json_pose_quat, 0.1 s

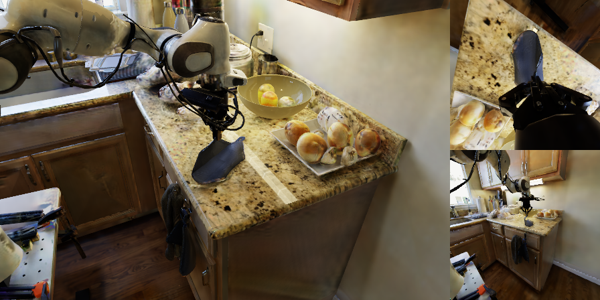R 678 70 101, 1 -3 -100, -58 82 -3, 9. Camera 414 -721 655, 28 76 -59, 94 -34 0
{"arm": {"position": [0.678, 0.070, 0.101], "rotation": [0.001, -0.303, 0.953, -0.014], "gripper": 0.009}}

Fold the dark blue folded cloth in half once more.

{"arm": {"position": [0.696, 0.049, 0.092], "rotation": [-0.008, -0.271, 0.962, 0.023], "gripper": 0.000}}
